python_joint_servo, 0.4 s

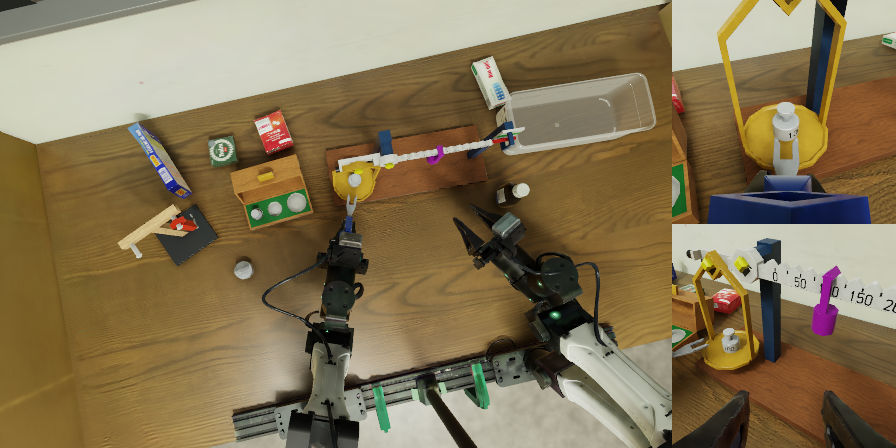R joints 14 71 21 37 -13 -5, 352 -125 194, 87 45 -23, 46 -89 0, 37. L joints -21 95 25 54 1 -1, 389 100 126, 89 -35 -29, -37 -93 0, 14. Camera 330 135 935, 9 -1 -100, -22 -97 -1
right.servo_j([0.248, 1.231, 0.374, 0.639, -0.231, -0.087])
right.gripper.move(0.037)
left.servo_j([-0.374, 1.665, 0.442, 0.939, 0.011, -0.012])
left.gripper.move(0.014)

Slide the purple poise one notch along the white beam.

left.servo_j([-0.373, 1.667, 0.422, 0.929, 0.011, -0.010])
left.gripper.move(0.000)
